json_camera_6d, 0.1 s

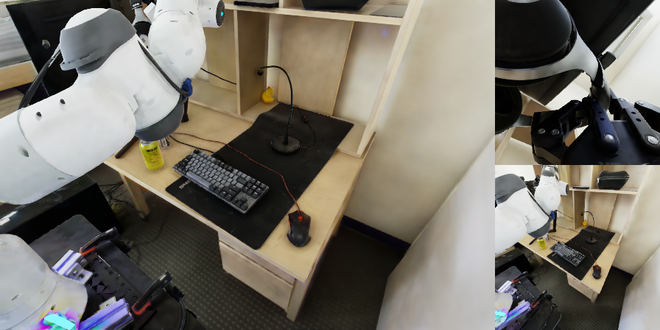R -377 -580 822, -87 -39 31, -23 -24 -94, 18. Camera 621, -2 -76 -65
{"arm": {"position": [-0.377, -0.580, 0.822], "rotation": [-0.440, 0.890, -0.118, -0.229, -0.238, -0.944], "gripper": 0.018}}

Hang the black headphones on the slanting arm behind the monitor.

{"arm": {"position": [-0.383, -0.584, 0.843], "rotation": [-0.478, 0.873, -0.095, -0.142, -0.184, -0.973], "gripper": 0.000}}
